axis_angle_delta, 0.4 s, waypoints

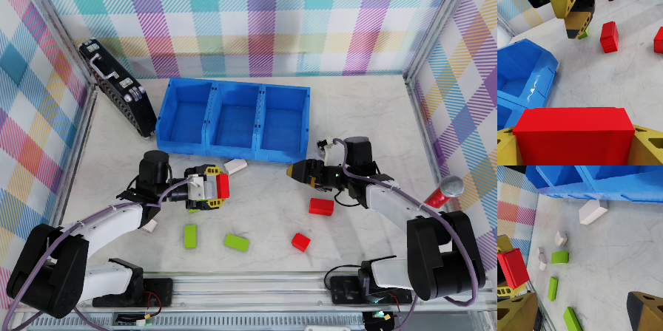R 277 -124 124, 32 84 -45, 21 -52 -83, 63. L 240 77 136, 23 -91 -35, -91 -7 -42, 63. Camera -165 -12 950, 50 1 -87, -1 -100 -2

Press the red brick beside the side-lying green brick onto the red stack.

right position: -0.7 6.7 4.6; rotation: 0.67 -0.27 0.69 26.2; gripper: 6.2
left position: 0.5 -1.0 5.7; rotation: -0.92 -0.39 0.01 20.8; gripper: 2.2
